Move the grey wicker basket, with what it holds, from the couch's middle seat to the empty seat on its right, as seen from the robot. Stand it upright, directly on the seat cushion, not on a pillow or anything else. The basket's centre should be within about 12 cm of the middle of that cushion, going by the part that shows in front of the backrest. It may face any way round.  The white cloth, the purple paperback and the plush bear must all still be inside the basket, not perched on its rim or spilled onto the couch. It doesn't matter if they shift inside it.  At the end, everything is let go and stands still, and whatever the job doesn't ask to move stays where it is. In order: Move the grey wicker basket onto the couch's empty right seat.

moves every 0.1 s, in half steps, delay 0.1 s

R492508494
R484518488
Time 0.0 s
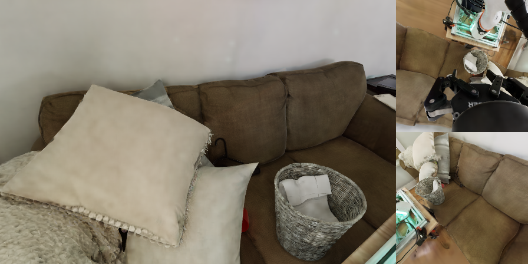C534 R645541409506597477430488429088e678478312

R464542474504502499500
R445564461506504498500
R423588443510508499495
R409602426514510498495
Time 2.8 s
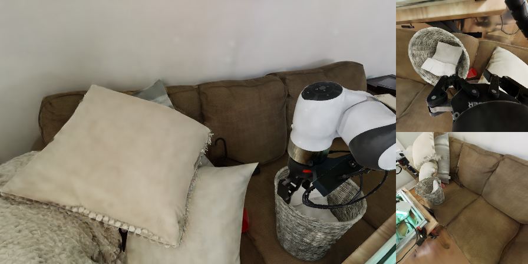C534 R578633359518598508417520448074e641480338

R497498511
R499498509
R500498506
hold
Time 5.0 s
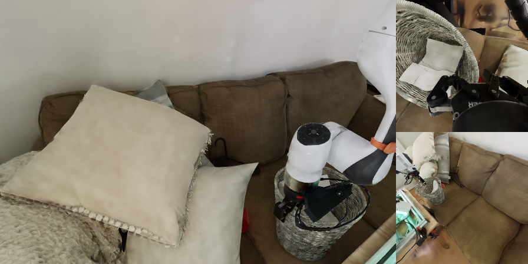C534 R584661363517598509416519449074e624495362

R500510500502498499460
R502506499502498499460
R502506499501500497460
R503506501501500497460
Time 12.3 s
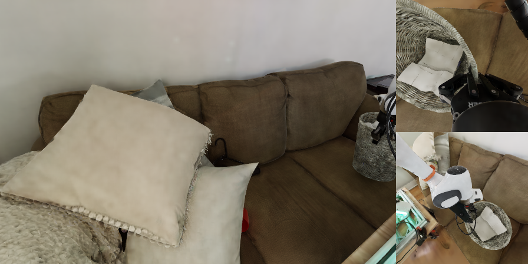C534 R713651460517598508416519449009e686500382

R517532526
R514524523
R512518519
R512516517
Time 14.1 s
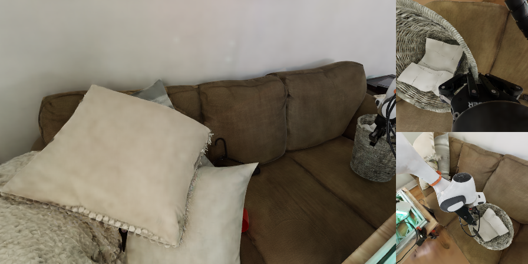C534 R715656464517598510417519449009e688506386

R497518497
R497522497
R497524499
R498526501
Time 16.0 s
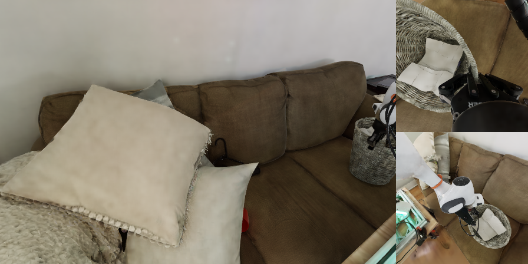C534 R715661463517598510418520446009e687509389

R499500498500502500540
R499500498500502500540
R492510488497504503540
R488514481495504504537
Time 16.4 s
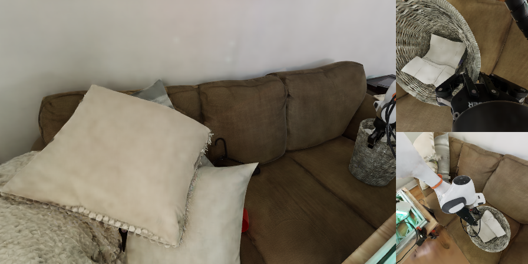C534 R716659465518598512419522446036e688508388

R488514481495502504529
R488500481494502502520
R488488483496502501512
R485456480
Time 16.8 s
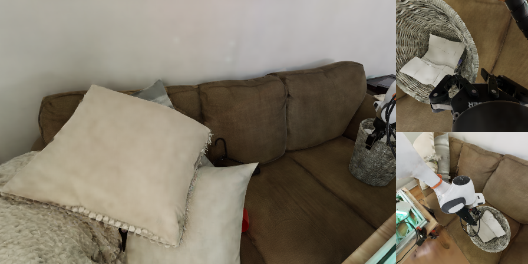C534 R715659465517598512418521447065e688507387

R481428474
R478396469
R474376464494502500500
R471376461494502502500
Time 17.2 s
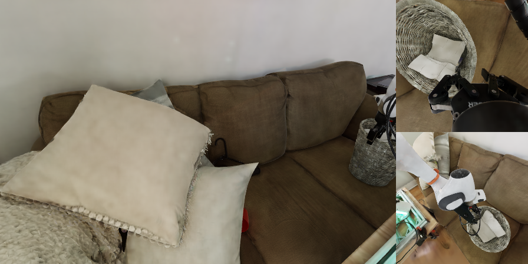C534 R714648465518598513418522447065e686501381

R469382457492500502500
R472414459493498504500
R477440461493498504500
R483472466493498504500
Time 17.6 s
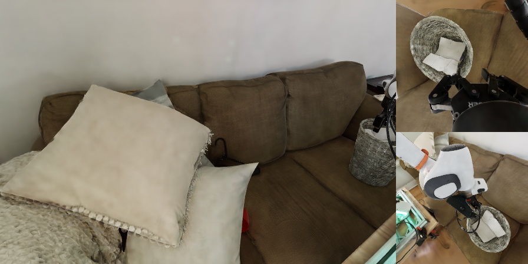C534 R711631463519597512418523448065e682492372

R487492473493498504500
R488504476496498506500
R488508483496498506500
R489506485496498506500
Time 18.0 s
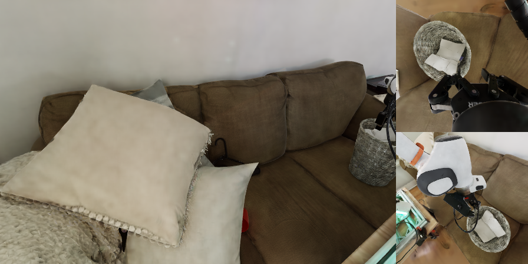C534 R711630462520597511418523448065e681490370

R489504487496498506500
R491502490497498505500
R493500492
R496498495
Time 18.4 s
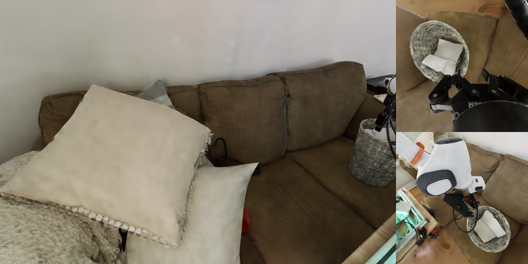C534 R710631460517598510417520447065e681490369

R499498496
hold
hold
hold
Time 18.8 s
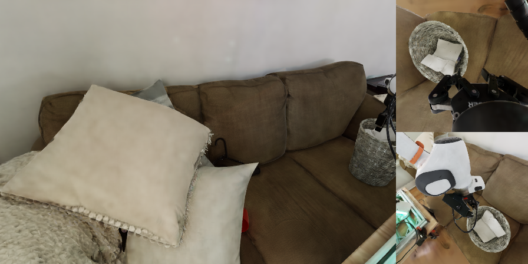C534 R710631460517598510417520447065e681489369

hold
hold
hold
hold
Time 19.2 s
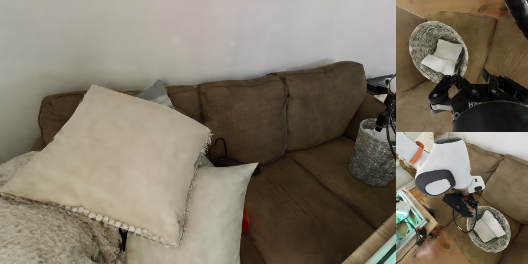C534 R710630460517598510417520447065e681489369

hold
hold
hold
hold
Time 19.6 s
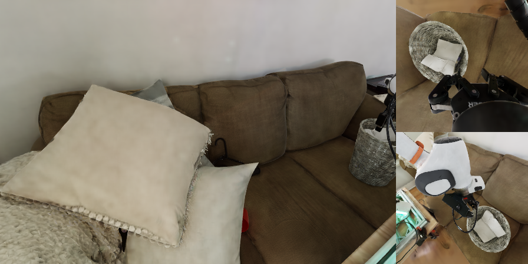C534 R710630460517598510417520447065e681489369

hold
hold
hold
hold
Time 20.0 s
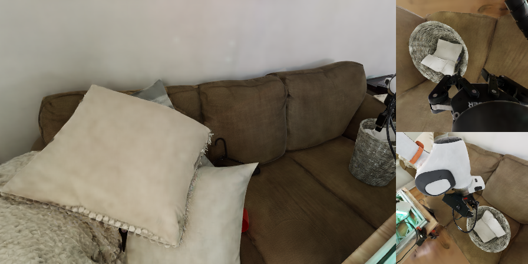C534 R710630460517598510417520447065e681489369

done
